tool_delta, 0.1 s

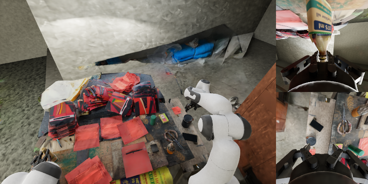R 475 984 804, -8 100 -3, -93 -9 -35, 85. L -679 1018 443, -12 0 99, -99 1 -12, 28. Camera 1194, 0 69 73, 100 0 0

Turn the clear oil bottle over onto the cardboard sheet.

R500500500500500500501 L504500500500500500472
